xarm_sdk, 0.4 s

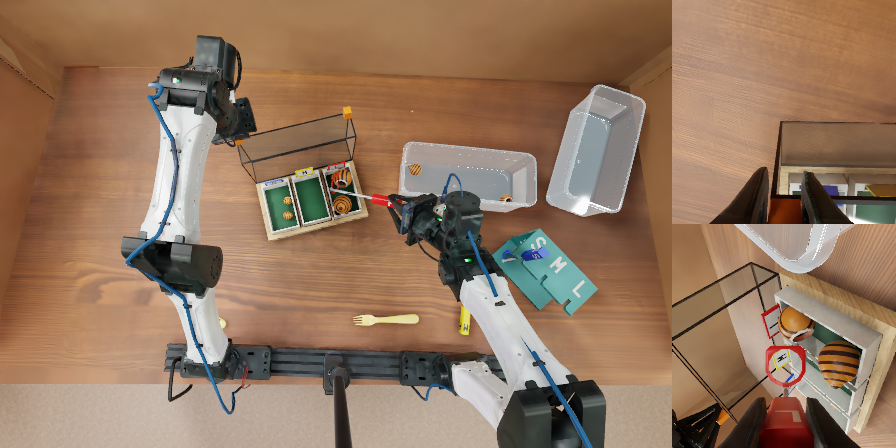R 358 -113 142, 59 57 -56, -66 -5 -75, 18. L 491 231 188, 25 8 -96, 29 -96 -1, 16. Camera 156 9 862, 20 0 -98, 4 -100 0
right.set_servo_cartesian([357.8, -112.7, 141.6, -127.0, 20.5, -60.9])
right.set_gripper_position(159)
left.set_servo_cartesian([491.2, 231.0, 188.1, -179.5, -15.3, 16.6])
left.set_gripper_position(144)

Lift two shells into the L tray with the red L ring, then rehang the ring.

right.set_servo_cartesian([342.4, -117.2, 107.4, -127.1, 29.8, -59.5])
right.set_gripper_position(23)
left.set_servo_cartesian([487.4, 227.0, 185.1, -179.5, -13.9, 15.6])
left.set_gripper_position(98)
